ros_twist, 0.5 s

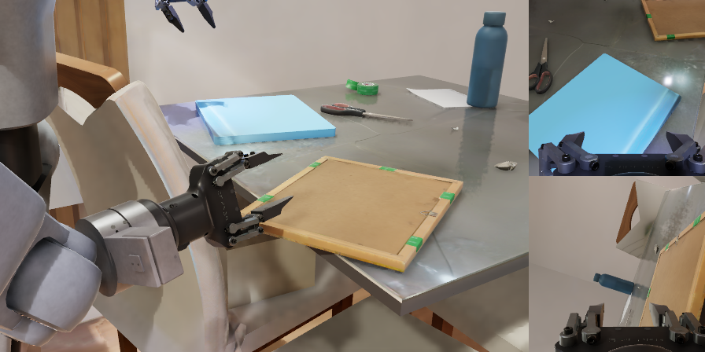R 377 -158 82, 81 59 4, 21 -22 -95, 50. L 315 445 187, 45 -48 -75, -73 -68 0, 92. Camera 263 -749 319, 15 92 -36, 99 -16 0

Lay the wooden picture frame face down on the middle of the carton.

right_twist: {linear: {x: -0.051, y: -0.029, z: -0.090}, angular: {x: 0.29, y: 0.34, z: -0.18}}
right_gripper: {position: 0.050}
left_twist: {linear: {x: 0.000, y: 0.000, z: 0.000}, angular: {x: 0.00, y: 0.00, z: 0.00}}
left_gripper: {position: 0.093}
